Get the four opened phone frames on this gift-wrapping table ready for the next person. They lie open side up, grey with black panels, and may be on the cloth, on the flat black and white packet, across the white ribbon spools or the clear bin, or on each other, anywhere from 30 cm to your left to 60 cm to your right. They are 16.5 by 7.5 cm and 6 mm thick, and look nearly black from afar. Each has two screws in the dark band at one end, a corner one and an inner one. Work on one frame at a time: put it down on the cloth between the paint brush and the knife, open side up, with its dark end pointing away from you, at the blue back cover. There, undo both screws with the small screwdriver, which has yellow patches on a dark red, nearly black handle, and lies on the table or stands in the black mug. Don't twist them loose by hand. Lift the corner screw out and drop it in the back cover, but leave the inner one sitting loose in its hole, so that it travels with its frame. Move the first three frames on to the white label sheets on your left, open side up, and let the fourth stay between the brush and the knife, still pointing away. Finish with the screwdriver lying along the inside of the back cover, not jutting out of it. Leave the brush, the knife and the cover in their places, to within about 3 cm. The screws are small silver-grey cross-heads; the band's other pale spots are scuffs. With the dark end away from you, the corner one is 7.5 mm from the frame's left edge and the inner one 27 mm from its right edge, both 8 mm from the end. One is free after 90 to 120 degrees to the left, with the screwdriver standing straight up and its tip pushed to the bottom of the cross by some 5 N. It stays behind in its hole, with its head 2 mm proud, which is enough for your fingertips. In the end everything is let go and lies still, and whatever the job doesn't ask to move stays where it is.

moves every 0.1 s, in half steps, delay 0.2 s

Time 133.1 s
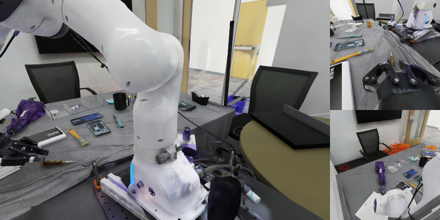C522 R394597377586546523525500403036e420483364

R498502498
R504516498
R510530500500504502500
R514540503
R516546503
R512540503
R508536502
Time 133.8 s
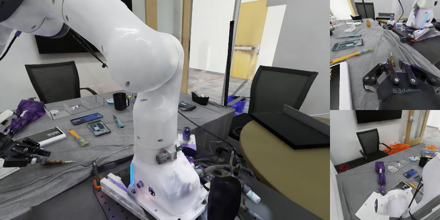C522 R396600377586547522524501403036e420483365

R502528500
R500524500
R498522500
R498522502
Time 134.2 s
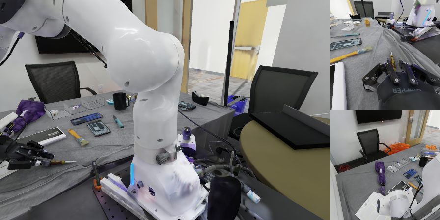C522 R398602377586547521524501403036e420483366

R498522502
R498522502
R498522502
R498522502
R498520502
R496514502
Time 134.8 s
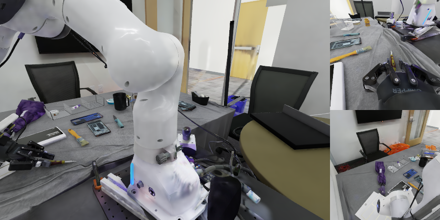C522 R398603377586547521524500403036e420484366

R494508500
R490502500
R490498500
R492498500
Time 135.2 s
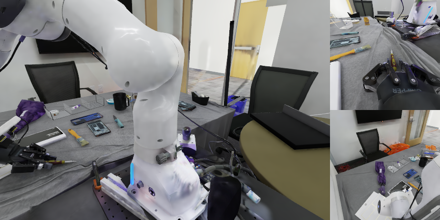C522 R398606377586547521523500403036e419485366

R498496500
hold
R502496498
R502496498
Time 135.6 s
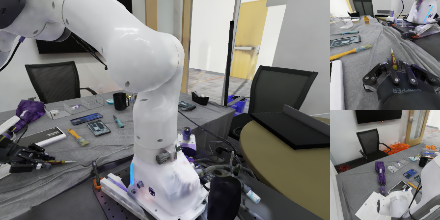C522 R397606377585548521523501403036e419486366

R502496500
R502496500
R502496502
R502498502
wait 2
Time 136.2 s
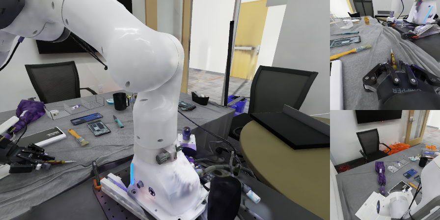C522 R397605377586547521523501403036e419486366

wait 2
R500500500498498500464
R500502500498498500464
R500502500498500500467
R500502500498500500476
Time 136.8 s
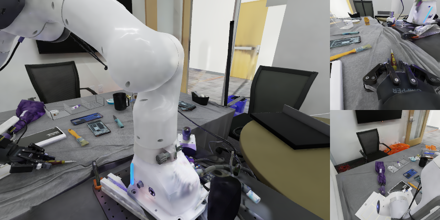C522 R397605377586547521523501403024e419486366

R500502502498500500483
R500502502498500500483
R500502502498500500483
hold
R500488500
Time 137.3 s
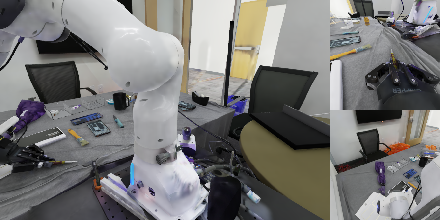C522 R397605377586547521524500403018e419486365

R500474500
R500438500
R500406500
R499392512498498508490
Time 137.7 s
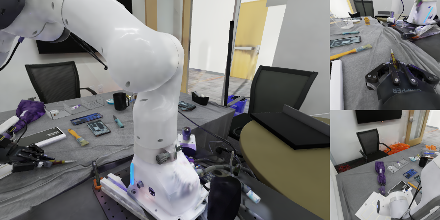C522 R397604378586546521524500403018e420484365

R501390520495498516490
R510404552490494534490
R518418585486490549490
R528428627477486569490
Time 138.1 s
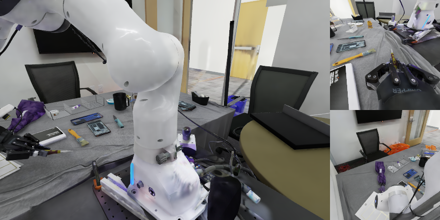C522 R393592381583551522525500403018e425475367

R539426660474480583490
R552424677470478591490
R564422679470476593490
R570430675468476593490
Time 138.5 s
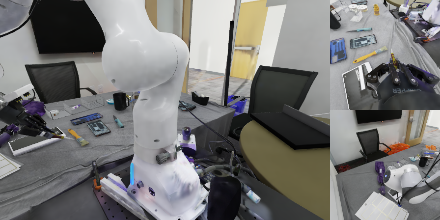C522 R390585404558580517531497405018e441455373

R569442661466478589490
R555460607477484565490
R544472596479486557490
R521482557486488543490
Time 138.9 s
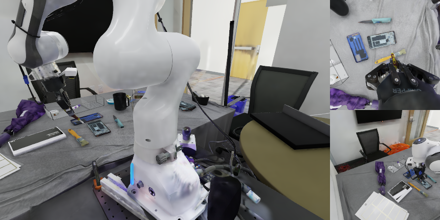C522 R399577434517598504542496409018e463441378

R513486573480486547490
R511486565484488541490
R514488593480488547490
R511494617478488551490
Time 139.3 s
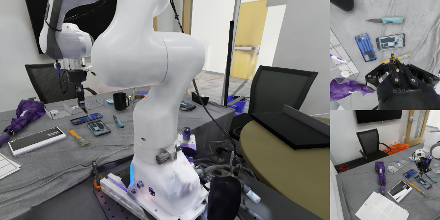C522 R402575445496600493548496412018e471440382

R505516610478488545490
R502536592480490537490
R490544554485494525490
R477542523489496516490
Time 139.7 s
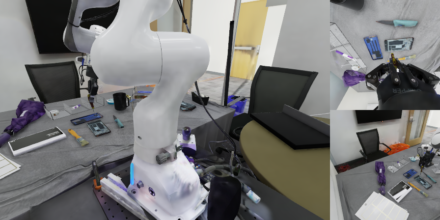C522 R407575462476596483553499415018e476443391

R474524503494496510490
R476506495496498506490
R484492493
R490488496
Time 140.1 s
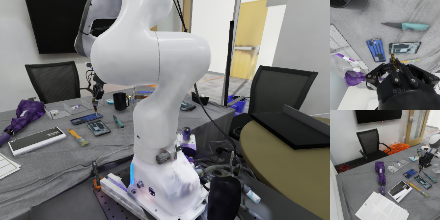C522 R406582465471593479555498416018e476449399

R494488496
R496490494
R498490494
R500492494
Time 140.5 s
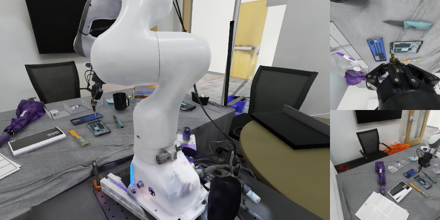C522 R404581465471593479555498417018e476449399

R504494496
R504496496
R504496496
R502496496
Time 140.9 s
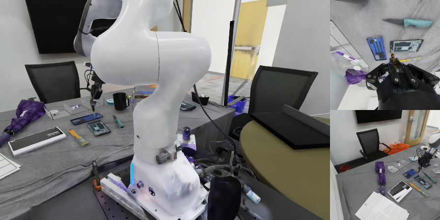C522 R404581465469593478555498416018e476449400

R502496496
R502498496
R504498496
R504500496
R504502496
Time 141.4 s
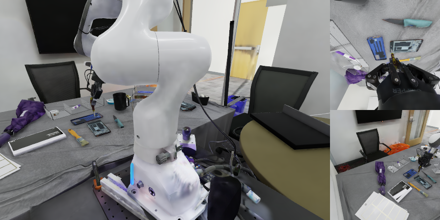C522 R404580465469593478555498416018e477449399

R504502496
hold
hold
hold
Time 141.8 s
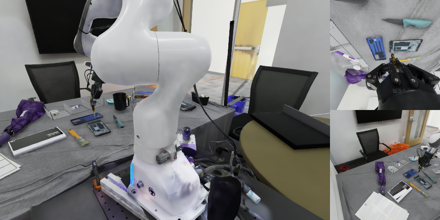C522 R404580464470593478555498416018e477449399

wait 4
R502508504
R502518506
R502520506
R500522506
R496520508
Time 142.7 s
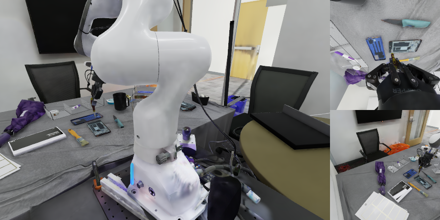C522 R405580464470593478555498416018e477449399

R494520508
R492518510
R492518510
R492518510
R492520510
R492518508
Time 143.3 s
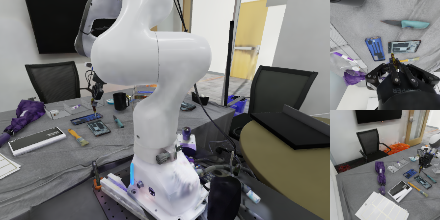C522 R406581464470593478555498416018e477449399

R492514506
R492508506
R492504508
R492504506
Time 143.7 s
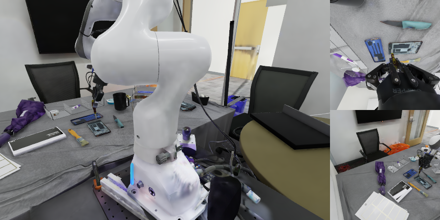C522 R406583464470593478555498416018e477450400

R492502506
R492502506
R494502504
R496502502
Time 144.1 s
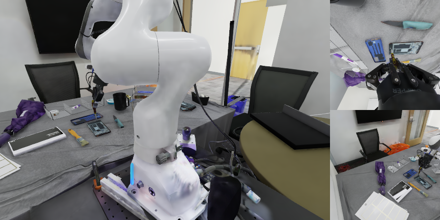C522 R405584465470593478555498416018e476450401

hold
hold
hold
hold
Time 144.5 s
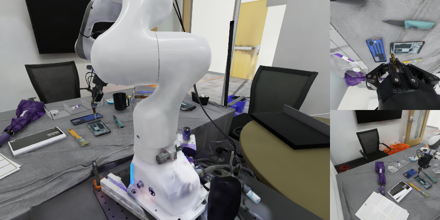C522 R405584465469593478555498416018e476451401

hold
R502500498
R502500496
R502500496
R502502496
R502504496
R502506496
R502508496
R502508498
R504510498
R504510498
R504508496
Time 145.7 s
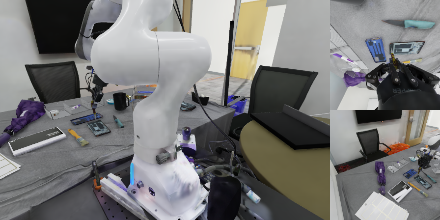C522 R405585465470593478555498416018e476451401

R504508496
R504506496502496500490
R504504496502494500490
R504504496502488500490
R504504496502484500490
